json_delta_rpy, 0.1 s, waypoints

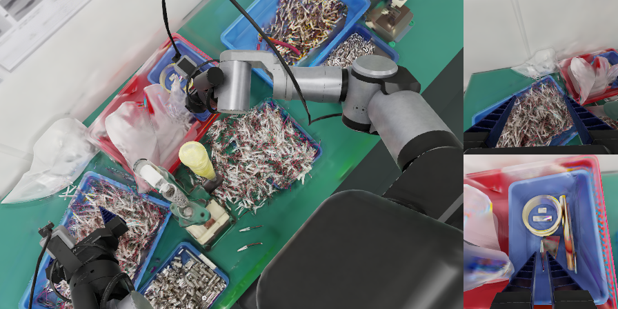R 499 -185 36, 46 9 -88, 4 -100 -9, 22. L 431 220 216, 78 -12 -61, -17 -99 -2, 103. Camera 197 8 1007, 13 -14 -98, -74 -67 0

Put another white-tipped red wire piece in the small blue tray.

{"right": {"position": {"x": 0.6, "y": -1.3, "z": -1.4}, "rotation": {"roll": -0.4, "pitch": 0.2, "yaw": 0.5}}}
